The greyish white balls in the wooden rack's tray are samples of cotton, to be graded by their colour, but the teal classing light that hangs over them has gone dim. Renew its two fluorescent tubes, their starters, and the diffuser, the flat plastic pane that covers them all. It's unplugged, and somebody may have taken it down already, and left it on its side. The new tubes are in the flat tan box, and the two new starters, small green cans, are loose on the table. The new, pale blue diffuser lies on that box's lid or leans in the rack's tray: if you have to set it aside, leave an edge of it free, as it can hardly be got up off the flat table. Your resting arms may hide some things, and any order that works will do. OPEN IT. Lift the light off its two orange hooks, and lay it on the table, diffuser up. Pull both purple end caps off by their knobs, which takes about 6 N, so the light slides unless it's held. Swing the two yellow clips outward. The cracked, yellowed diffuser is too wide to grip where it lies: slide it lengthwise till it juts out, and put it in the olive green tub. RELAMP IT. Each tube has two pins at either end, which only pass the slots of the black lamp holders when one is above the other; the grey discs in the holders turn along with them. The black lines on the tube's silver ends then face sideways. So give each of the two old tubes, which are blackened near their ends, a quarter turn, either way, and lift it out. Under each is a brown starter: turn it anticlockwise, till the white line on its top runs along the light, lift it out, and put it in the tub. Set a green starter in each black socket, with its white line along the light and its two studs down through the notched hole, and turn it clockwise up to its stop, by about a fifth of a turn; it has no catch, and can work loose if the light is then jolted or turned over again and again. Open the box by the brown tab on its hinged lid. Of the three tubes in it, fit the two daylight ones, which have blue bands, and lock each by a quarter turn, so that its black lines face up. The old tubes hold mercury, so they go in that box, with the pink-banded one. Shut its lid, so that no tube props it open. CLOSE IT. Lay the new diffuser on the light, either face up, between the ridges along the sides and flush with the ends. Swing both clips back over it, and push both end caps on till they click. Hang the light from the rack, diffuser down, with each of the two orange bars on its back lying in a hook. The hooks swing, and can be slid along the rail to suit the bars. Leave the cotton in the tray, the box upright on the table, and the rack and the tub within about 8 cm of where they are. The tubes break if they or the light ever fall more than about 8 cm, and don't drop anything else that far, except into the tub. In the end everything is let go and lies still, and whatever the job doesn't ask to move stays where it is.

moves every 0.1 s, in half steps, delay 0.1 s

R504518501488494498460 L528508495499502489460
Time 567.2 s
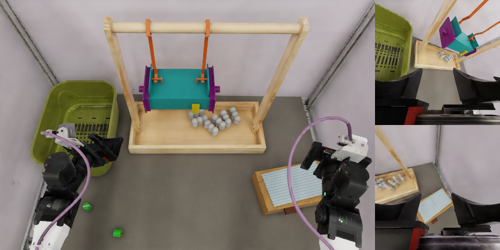C560 R602681330535532588593495465088 L438683343527522594581442490088

R509536502478488498460 L557516488497506479460
R512546502471484497460 L571520486497506472460
R516548503468482494460 L578512484499506470478
R517540504467480493460 L571502486504504470483
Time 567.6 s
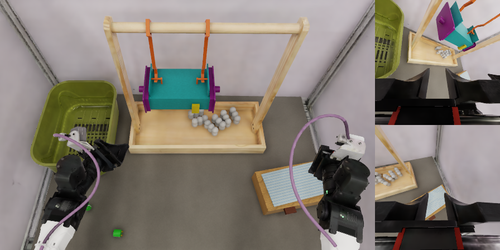C560 R604689330533541585594492468038 L447689341534526590576436489040

R519526505470478493469 L571498486504504470493
R525522508471480491490 L572500485504506470500
R526526506470480493500 L573498488504506470500
R526532506468480492500 L574498489504506470500
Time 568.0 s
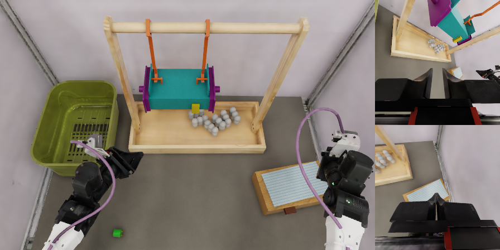C560 R608697330527556578596486477000 L460695337542525587568428487028

R529532506467480493500 L576504490503506468500
R529532506467480493500 L577508491500506469500
R532532506468482494500 L577510491500506469500
R530532504468482494500 L579506490501508467500
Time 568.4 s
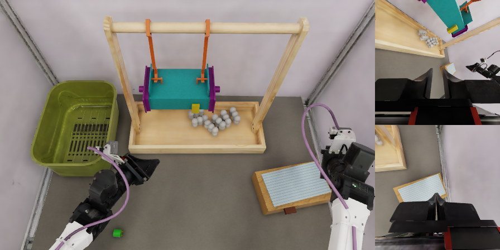C560 R613706331522571567597481488000 L475701332552522582557419486028

R530534504468482494500 L579504490501508467500
R532532506467482493500 L577502489501508467500
R533532504465482495500 L578500487501508467500
R537532502465484495500 L580500486501508467500
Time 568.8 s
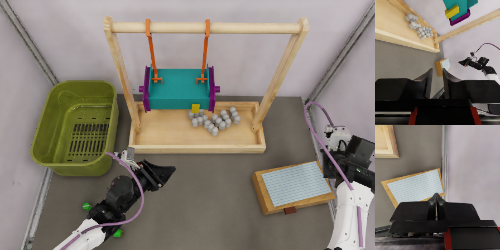C560 R617714333518582555598479499000 L488707328561520577547413485028

R537534499464484493500 L580502486500508466500
R528520495474490494500 L552492494503504471500
R528520495472488493500 L551492495501504470500
R531520494472488493500 L556492492501506470500
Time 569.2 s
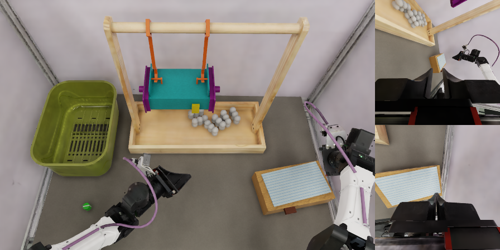C560 R621721333515589543598480508000 L499712325567517572538408486028

R538526501468488492500 L571500486500508469500
R531522497474490494500 L556498486499508476500
R534530500471490494500 L556494486499506473500
R539530506472488493500 L556488489500506472500
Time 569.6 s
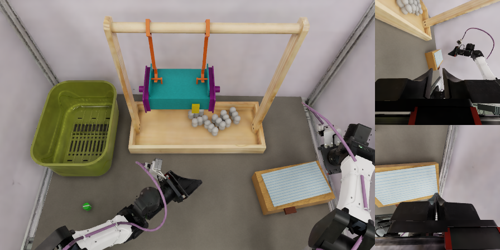C560 R625726335514593533597480516000 L508717322572515568531406488028

R549536520471488491500 L572500485498508467500
R538550514474490494500 L582510480494512469500
R523556501480494496500 L584500484497512466500
R511554493486496498500 L584482489499510463500
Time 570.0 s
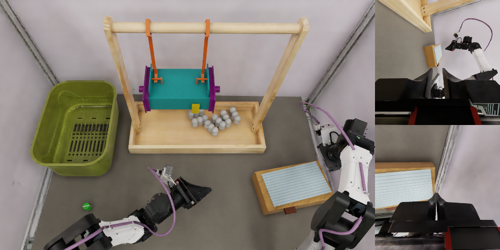C560 R630734338514596522596481522000 L517726317577515562524403493028

R507534495494498498500 L561462499503506466500
R507524498 L562468494501506467500
R505516497 L563478493500506469500
R507508498 L578492487497510469500
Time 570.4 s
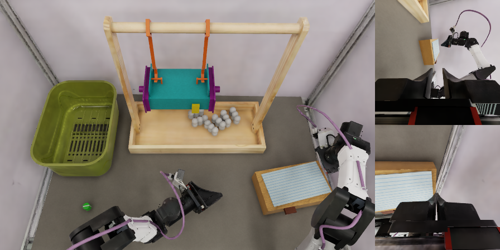C560 R630739338514597520595482524000 L527730315581509558515401495028

R505506497 L561496489498508475500
R505508494 L559498492498508477500
R502508494 L561496496499506479500
R502506494 L573502496499508479500
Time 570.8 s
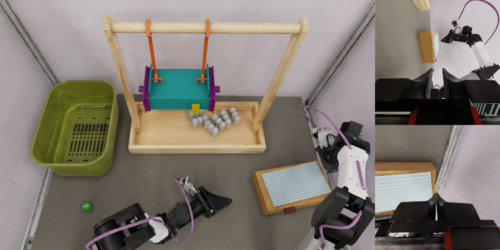C560 R631739338514597520595481524000 L536736312584507553509400499028

R501504496 L563508496498508483500
L555508499500506484500
L544500510502502486500
L540492518504500485500
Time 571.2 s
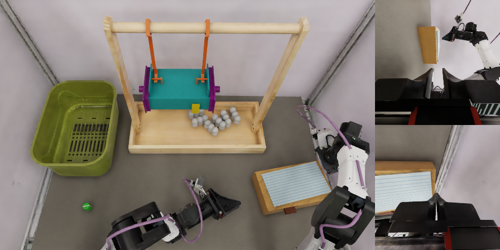C560 R631740338515597519595481524000 L545743311586506550506400501028

L534492518503500487500
L530490514503500490500
L525488510503502490500
L524486509503502490500
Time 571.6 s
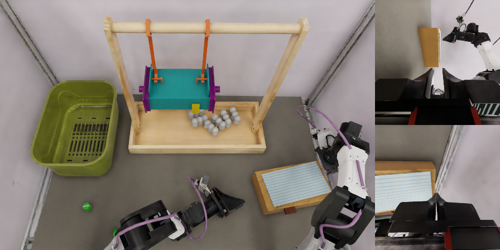C560 R631740338515597519595481524000 L549745313586504550505400501028

L524490509503502490500
L524492509502500491500
L522492508502500491500
L518486507502500491500
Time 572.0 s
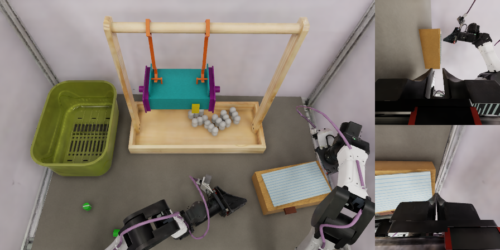C560 R631740338515597519595481524000 L551747314587504550504400500028

L515484504502500491500
L512482505502500491500
L510482503504502493500
L510482503504502493500
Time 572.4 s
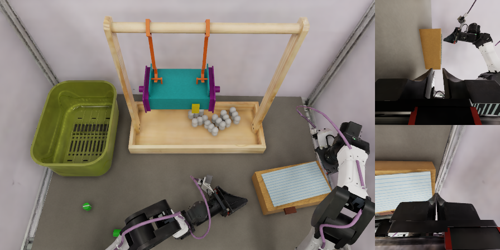C560 R631740338515597519595481524000 L552748314587504550504400501028

L510480503504500493500
L507482504504500493500
L504486501
L503492500
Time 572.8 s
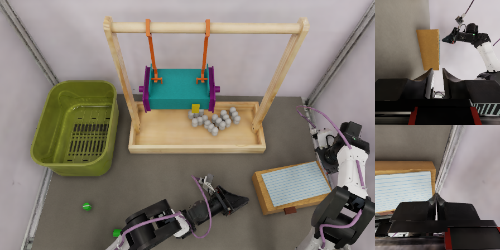C560 R631740338515597519595481525000 L553746315587501550502400499028

hold
hold
hold
hold
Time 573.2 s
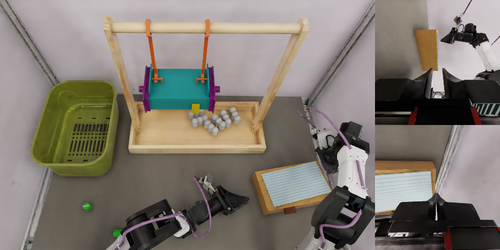C560 R631740337515597518595481525000 L553745315587500550500400499028

hold
R500508500497500500500
R498514499496500502500
R497522497495500503500
R497526497492500504500
R497522497495500503500
R498518499
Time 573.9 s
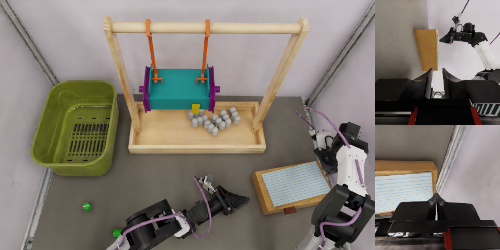C560 R631743337513598516595483525000 L553745315587500550500400499028

R499512502496500502500
R499510502
R499510502
R500504503
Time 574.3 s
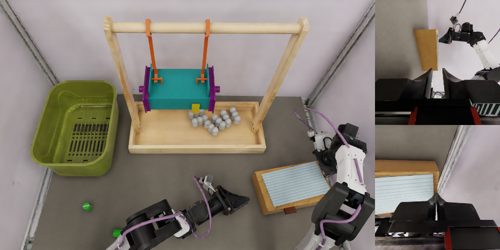C560 R630745336512598514596485525000 L553745315587500550500400499028

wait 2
R487502503499496502500
R474502500497494500500
R464502496496490502500
R455504491496490502500
R445502488496488505500
R435502485495486509500
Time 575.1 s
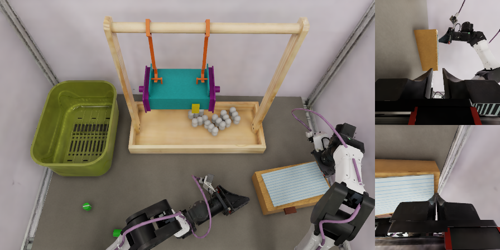C560 R630745336515598513594482527000 L553745315587500550500400499028

R429502485494486511500
R428502484495488512500
R426502483494488513500
R424502481494490513500
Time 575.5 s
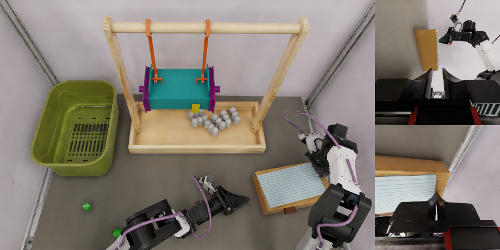C560 R625745335516598512592481533000 L553745315587500550500400499028

R424502481496490515500
R424502481494490516500
R434502482496492515500
R448502488496496515500
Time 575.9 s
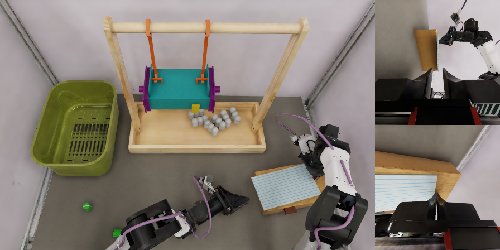C560 R619745334515598511591482538000 L553745315587500550500400499028

R456502487498498514500
R461502488498500514500
R469482487504500511500
R476460488511502509500
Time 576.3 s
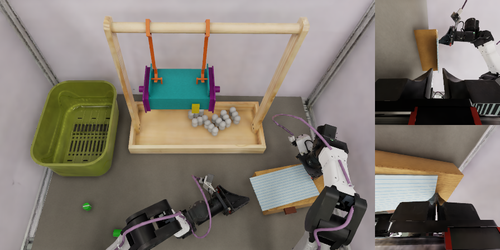C560 R618745334514598511590483539000 L553745315587500550500400499028

R484442492516504506500
R498422499523504498500
R506432505521504497500
R505450507517504496500
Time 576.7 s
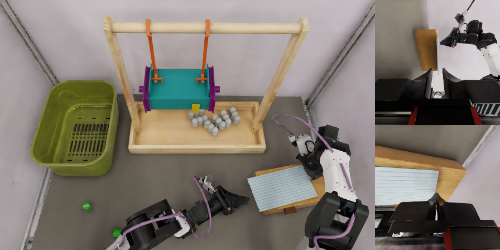C560 R615740332511598514591485538000 L553745315587500550500400499028

R506470505510504498500
R508480506508504496500
R508480506508504496500
R509480508508502496500
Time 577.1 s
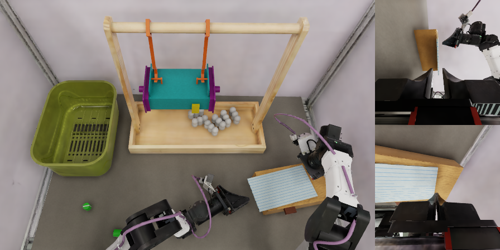C560 R614738332511598516591484538000 L553745315587500550500400499028

R509480508508502496500
R508480509508502496500
R505482509508502496500
R504488508507500498500
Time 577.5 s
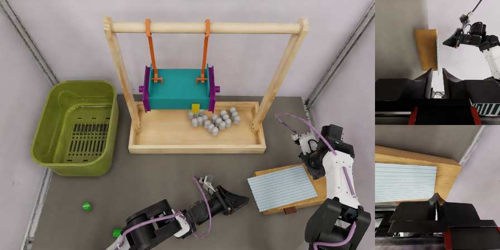C560 R615736332512598517592482536000 L553745315587500550500400499028

R504492508
R504498508
R502500507
R502500507
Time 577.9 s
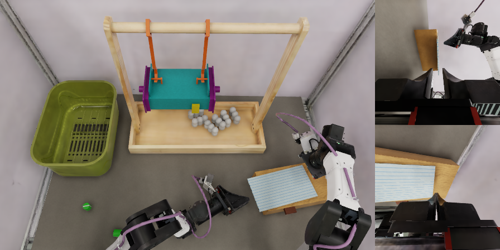C560 R615735332513597519592481536000 L553745315587500550500400499028

R502500504
hold
hold
R496476489493500502500 L519506503497498503500
R491452477488500505500 L537510505496496505500
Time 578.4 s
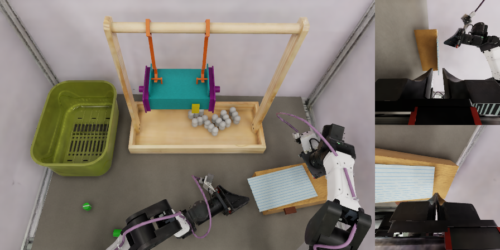C560 R615734333513597520591481535000 L553745315587500550501400499028

R490430474486500504500 L552510509496498505500
R487426469485500506500 L554514513495498506500
R491432477489500504500 L543514523496498505500
R494442485492500504500 L535510529497496503500
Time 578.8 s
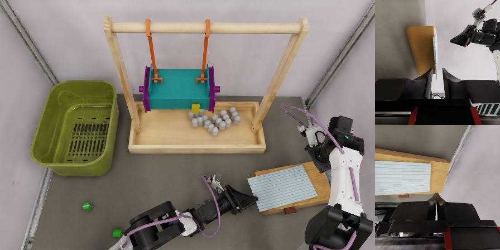C560 R616722334514597522591479535000 L561744315587499549500400499028

R496460492493500502500 L525506529500496500500
R496490489489500504500 L513508519
R494514485485500506500 L503510513
R493528484482500506500 L496512507
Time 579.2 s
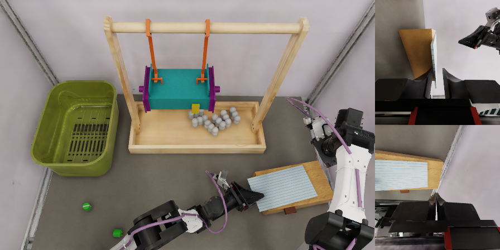C560 R616712335515595526591476534000 L566743318587498549499400499028

R493528486485500506500 L496510507
R496522489488500505500 L496510507
R496520492489500504500 L498508506
R496518492490500502500 L498506506499498502472
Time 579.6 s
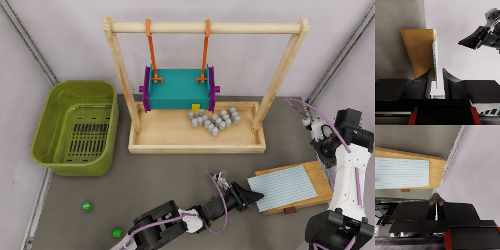C560 R616713334514596523591479535000 L566744318587499549500400499028

R497514495493500502500 L499502504499498502472
R498504496 L500498503500498500482
hold
hold
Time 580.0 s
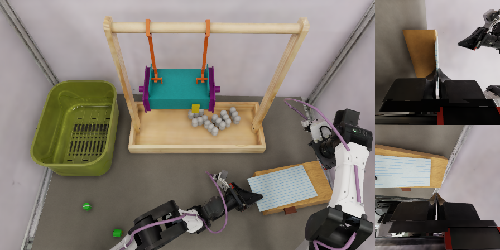C560 R615715333513597520592481535000 L566745318587500549500400500004

hold
L499486502
L499472502499498502497
L499474502
L499464502
L497456503
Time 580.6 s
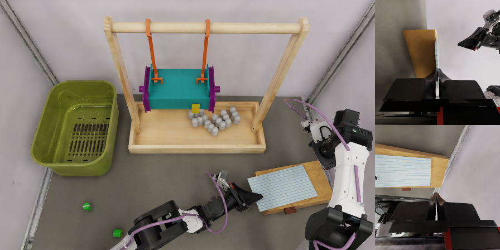C560 R615715333512597519592481536000 L566745318587500549500400500004

L497450500
L497448500
L496446499
L496444499
